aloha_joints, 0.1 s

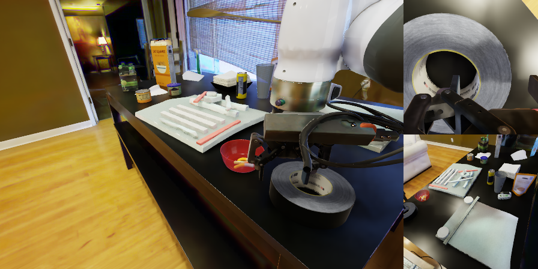R joints 22 18 1 -157 -18 176 91, 341 178 51, 1 1 -100, 76 65 1, 83. Camera 180 503 337, 71 -53 -46, -62 -78 -6
[0.381, 0.322, 0.020, -2.732, -0.316, 3.070, 1.590, 0.94]

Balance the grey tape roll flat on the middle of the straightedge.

[0.408, 0.398, -0.005, -2.690, -0.318, 3.096, 1.606, 0.94]
